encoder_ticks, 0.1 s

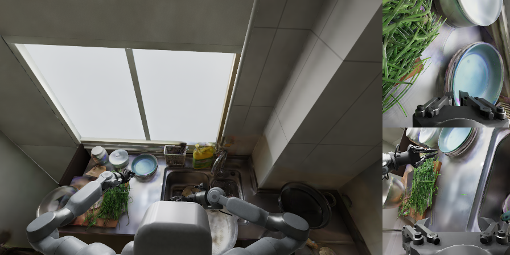R joints 5 27 -61 119 130 -26 15, 378 17 417, 15 77 -62, 31 -64 -71, 89. L joints 8 -26 45 -83 -162 6 -31, 598 328 309, 57 -25 -78, 71 -32 62, 12. Camera -58 -62 1542, 68 0 -73, 3 -100 3
2108,2355,1354,3398,3527,1753,2217,89,2140,1754,2564,1105,203,2112,1700,12

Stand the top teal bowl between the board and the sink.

2108,2355,1353,3399,3527,1753,2217,89,2143,1737,2566,1132,210,2121,1711,11
